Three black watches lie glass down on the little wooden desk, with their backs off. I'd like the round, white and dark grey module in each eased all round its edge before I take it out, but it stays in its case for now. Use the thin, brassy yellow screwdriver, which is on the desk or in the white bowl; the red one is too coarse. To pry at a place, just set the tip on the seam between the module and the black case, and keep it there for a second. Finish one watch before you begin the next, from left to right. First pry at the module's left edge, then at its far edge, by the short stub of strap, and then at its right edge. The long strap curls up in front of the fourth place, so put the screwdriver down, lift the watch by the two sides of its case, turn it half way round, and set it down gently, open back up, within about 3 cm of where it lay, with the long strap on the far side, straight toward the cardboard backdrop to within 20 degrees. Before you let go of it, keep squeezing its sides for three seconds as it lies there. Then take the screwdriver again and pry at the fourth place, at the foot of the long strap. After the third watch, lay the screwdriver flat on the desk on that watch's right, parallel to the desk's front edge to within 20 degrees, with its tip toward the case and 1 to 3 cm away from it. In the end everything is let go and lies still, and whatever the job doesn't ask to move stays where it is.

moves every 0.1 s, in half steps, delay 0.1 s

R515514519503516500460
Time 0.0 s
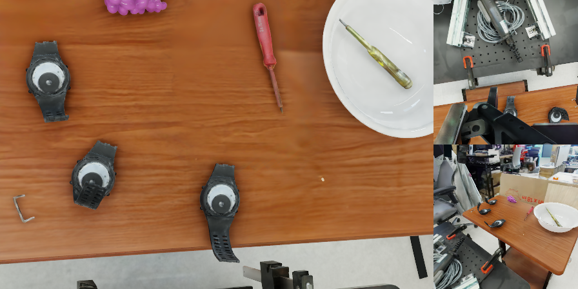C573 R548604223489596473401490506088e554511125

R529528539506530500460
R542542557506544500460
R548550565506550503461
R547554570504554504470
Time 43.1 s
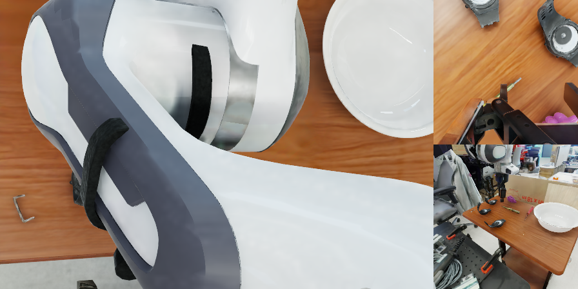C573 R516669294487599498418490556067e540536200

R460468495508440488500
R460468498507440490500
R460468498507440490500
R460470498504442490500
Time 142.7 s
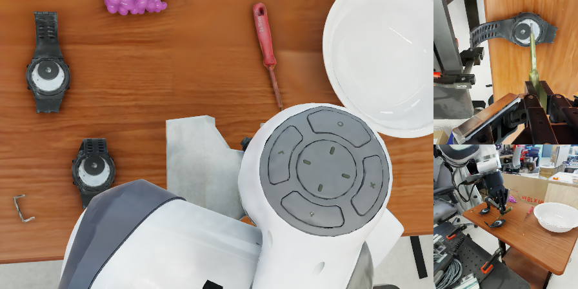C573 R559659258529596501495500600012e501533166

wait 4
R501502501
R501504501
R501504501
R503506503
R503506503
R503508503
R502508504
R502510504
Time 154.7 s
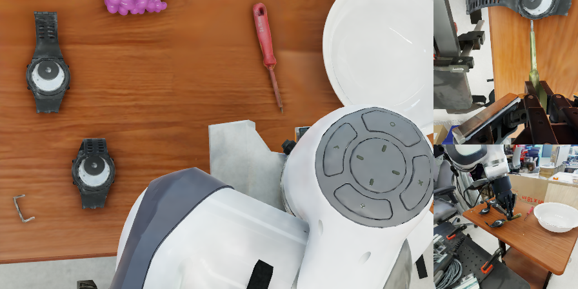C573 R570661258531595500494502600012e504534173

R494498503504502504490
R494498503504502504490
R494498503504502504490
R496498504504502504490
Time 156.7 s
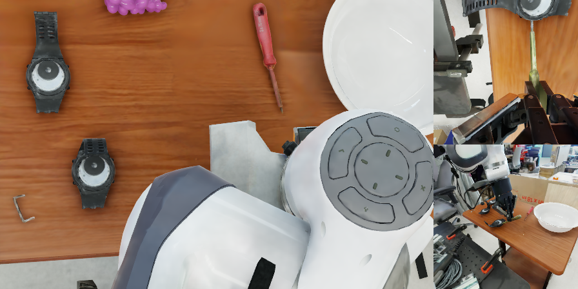C573 R570663258529596501495501600012e505533174

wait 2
R501502499
hold
R503502500
hold
R503502500
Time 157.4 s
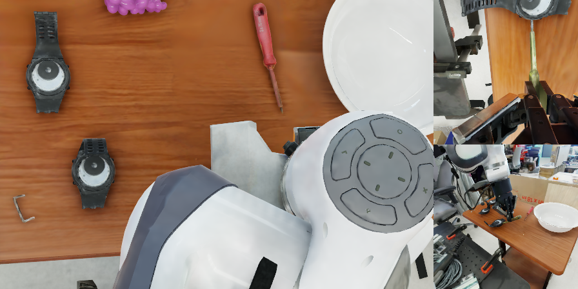C573 R570663258528596501495500600012e505533174

hold
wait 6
R500488500
R500476500
R500474500
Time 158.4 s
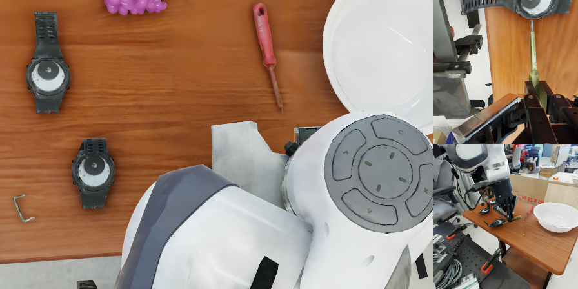C573 R570664258528596501495500600012e505533174

R499474499
R494482494
R491488492
R490494490
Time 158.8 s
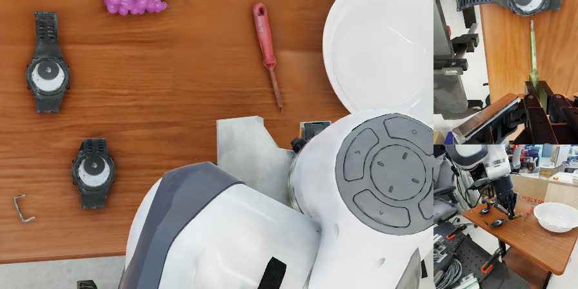C573 R570661260528596503495498600012e505533173

R490498490
R493498490
R494500489
R494502489
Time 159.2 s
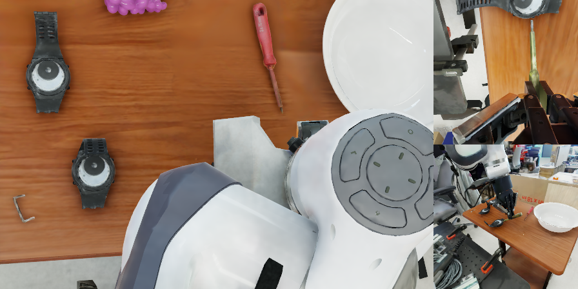C573 R569661259528596503494498600012e505533173

R494502489
R496502490
R497502492
R497504492
R498504493
R498504496
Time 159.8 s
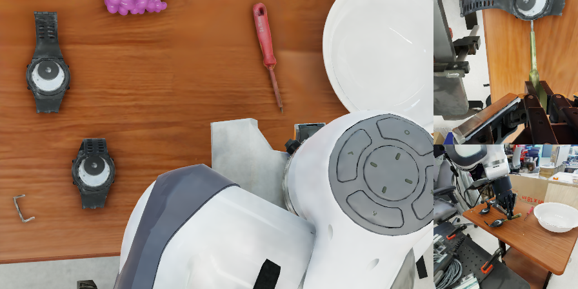C573 R569662259527596502494499600012e505533173

R500504497
R500504497
R503504497
R503504497
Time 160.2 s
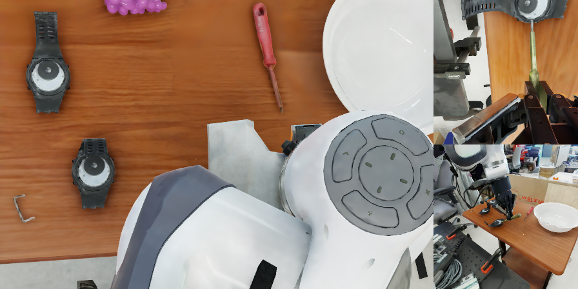C573 R568662259527596502494500600012e505533173

R504504498
R504504498
R506504500
R506504500
R504502501
R503502503
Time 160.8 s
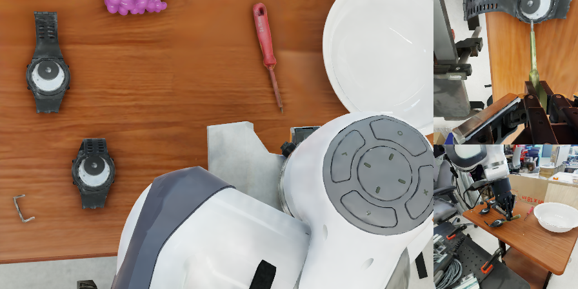C573 R569663258527596501494500600012e505533173

hold
R500502503
R500502503
R500504503
R500504503
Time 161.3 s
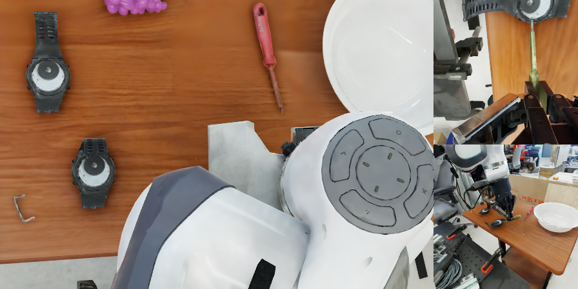C573 R569663258528596501495500600012e505533174

R501506501
R501506501
R500506500
R500504500
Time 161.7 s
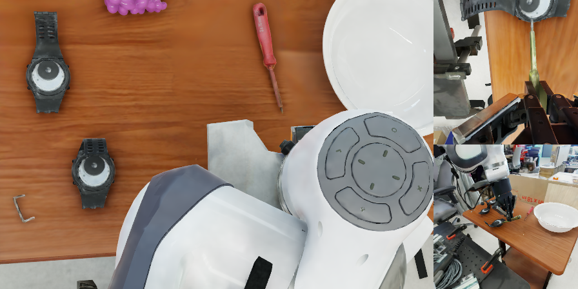C573 R569664258528596501495500600012e504534174

R500504500
R500504500
R500504500
R500504500
R500504500
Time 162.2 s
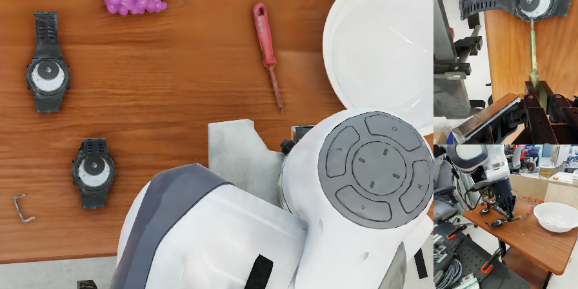C573 R569664258528596501495501600012e505534175

hold
hold
hold
hold
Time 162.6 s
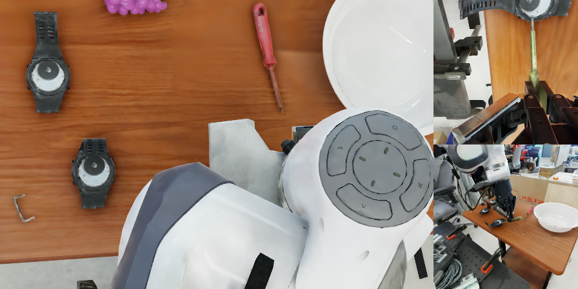C573 R569664258528596501495501600012e505534175

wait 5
R501492499
R501482499
R516470498500500503490
R532456498502500507490
R548464490499500524490
R555478483497500541490
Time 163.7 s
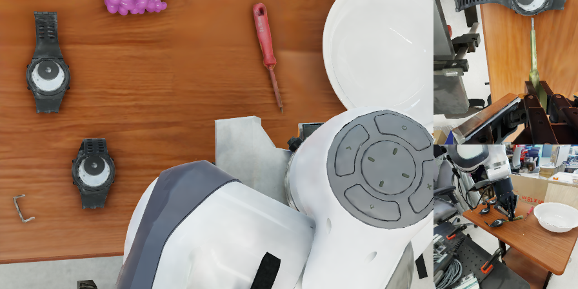C573 R572662259529596502496499600012e506533175

R553500473496500557490
R550510473499500568490
R538520478502500574490
R528520488505498573490
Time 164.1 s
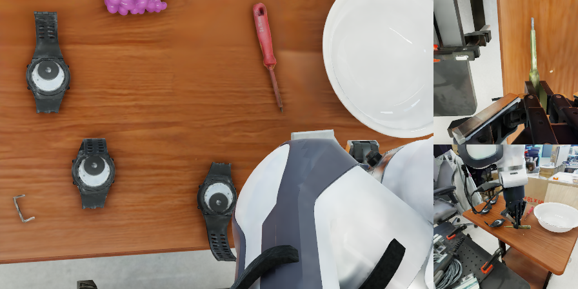C573 R582665254510599497498503600012e520528181

R511508503507498554490
R503510508507496542490
R493516513505496532490
R489522512502496530490
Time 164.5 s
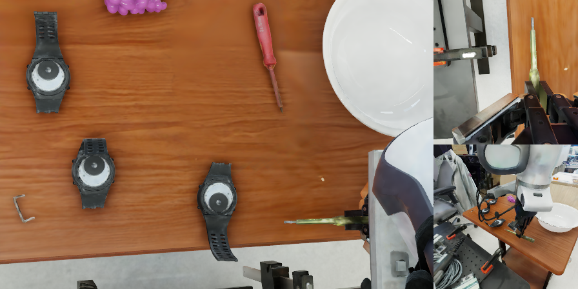C573 R587669251483599498499501600012e537526188

R499522507502496524490
R509520508502496516490
R510518510502496510490
R506514511503496506490
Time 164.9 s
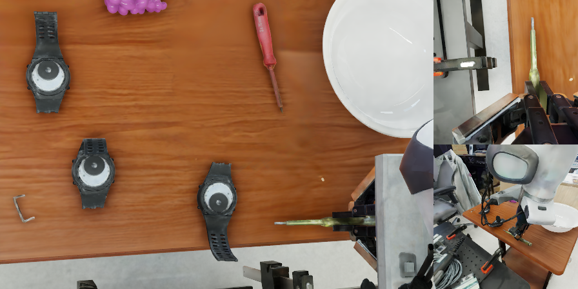C573 R585674250473596499499501600012e541529192

R505512513502496504490
R505510513502496504490
R507508513503496503490
R507502513504496504490
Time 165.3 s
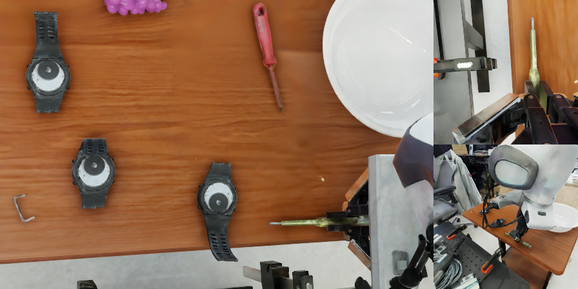C573 R585677250472596498499502600012e540531195

R509496511504496504490
R509490511504496504490
R509488511504496504490
R507488513504496504490
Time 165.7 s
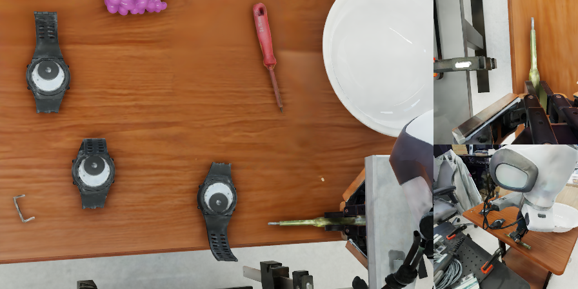C573 R585679250472596498498502600012e540532196

R507488513
R507490510
R506492506
R504496501
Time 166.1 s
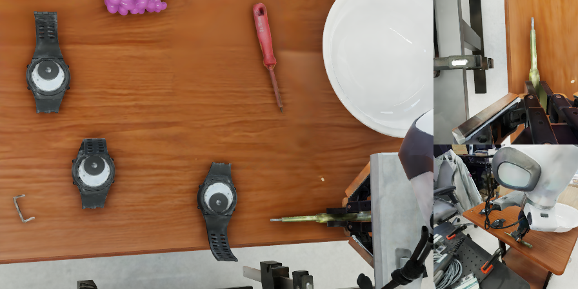C573 R586678252471596499497500600012e541532196

hold
hold
hold
R499504499
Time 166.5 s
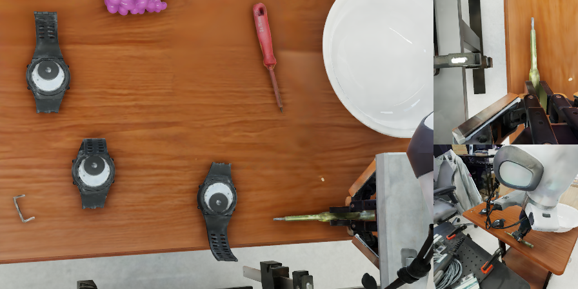C573 R586677252470595499497500600012e541532196

R500506500
R500508500
R499508501
R497504500499500499525
R497500500499500499525
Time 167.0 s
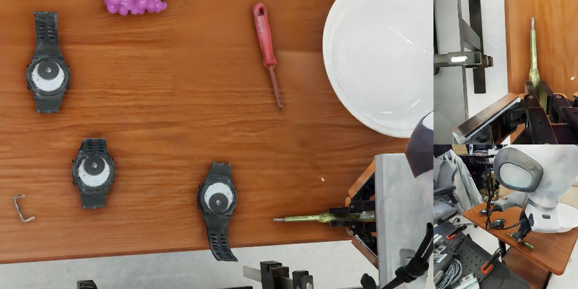C573 R587678252470595499497500600012e541533197

R496478502501496499524
R496456502503490497515
R484448502507476496536
R470444502511462494530
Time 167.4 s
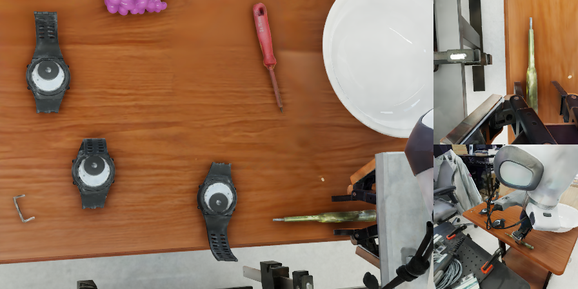C573 R587676252472596499494499600038e540533196

R456452500513454493527
R449460496514450491518
R447468491512450490509
R447472491514448488500
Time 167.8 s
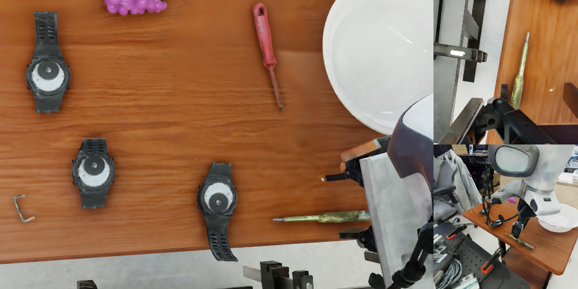C573 R582671255475597498472495596066e538529191

R450474491514448488500
R450476494514448488500
R450476494512448490500e524460446
R452476496512446490500e526462447
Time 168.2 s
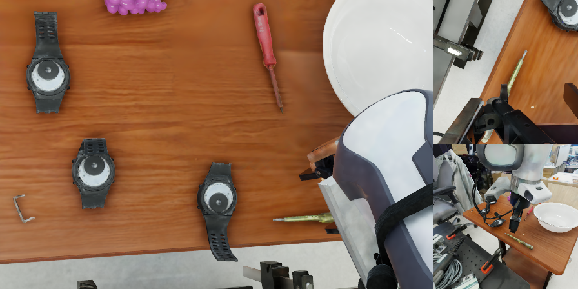C573 R575668256481598498448492585066e536525186

R450478497514446491500
R446478498514446491500
R445480500513446493500
R443480501511444491500
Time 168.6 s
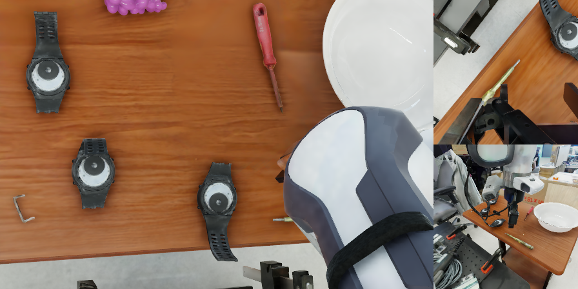C573 R569666257487599497428492569066e536523182

R443482501511444491500
R445484503510444490500
R445486503510444490500
R446486504510446490500
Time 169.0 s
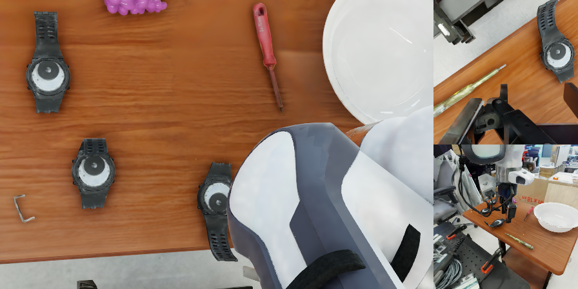C573 R561665258492600497412494546066e535521179

R459488502510460493500
R463490501508464494500
R466490501507466496500
R466490501507466496500
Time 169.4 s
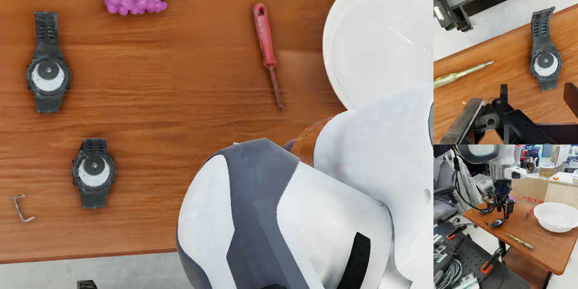C573 R555664259496600497404498527066e534521178

R472490501508472497500
R473492502508478497500
R475496501507480498500
R473498499507480498500
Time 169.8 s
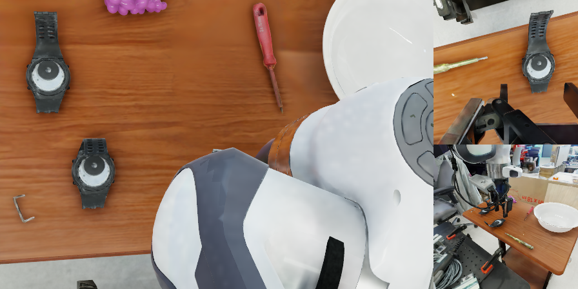C573 R552664260499600497401499516066e533521177

R475500501507480498500
R479500499507482498500
R484498499506488497500
R492498500506492497500
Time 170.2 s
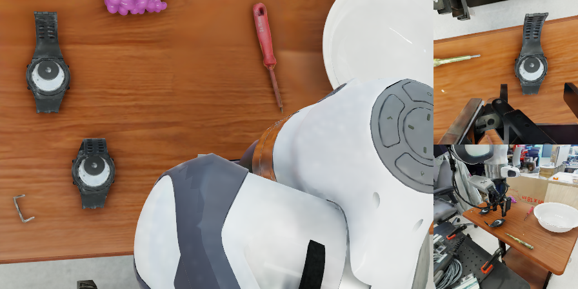C573 R549665260499600497400499508066e532521177

R494496500506494497500
R494496500507494498500
R494496500507494498500
R493496499506496500500
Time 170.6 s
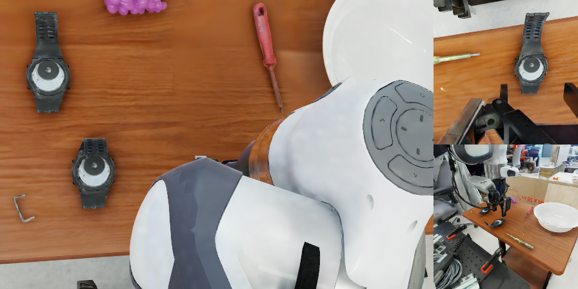C573 R549665260500600498400500506066e532521177

R491494497
R494492497
R496494499
R499496499
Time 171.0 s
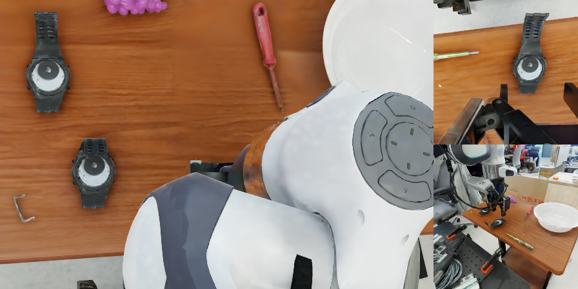C573 R548665260500600500400500504066e533520176

hold
hold
R504502501
R503502503
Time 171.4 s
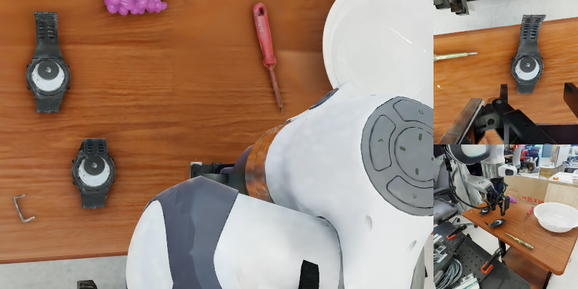C573 R548664259499600500400499504066e534520175

hold
hold
hold
hold
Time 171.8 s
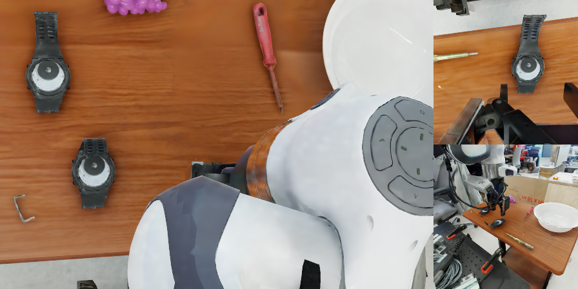C573 R548664259499600500400499505066e534520175

hold
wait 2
R501524499
R501542496
R501554493
